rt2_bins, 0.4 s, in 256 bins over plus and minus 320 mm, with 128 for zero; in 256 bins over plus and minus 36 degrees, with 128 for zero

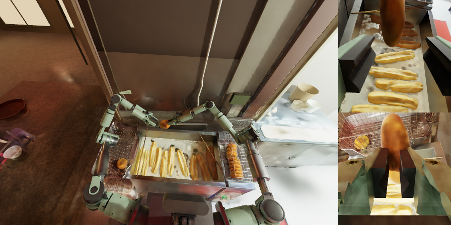R 562 87 512, -12 82 -56, 98 0 -21, 10. L 551 201 511, -14 -81 -57, -97 0 24, 47. Camera -71 62 1357, 66 3 -75, 8 -100 2

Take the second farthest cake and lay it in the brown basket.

0 128 128 128 128 128 128 239 131 124 132 122 123 130 92
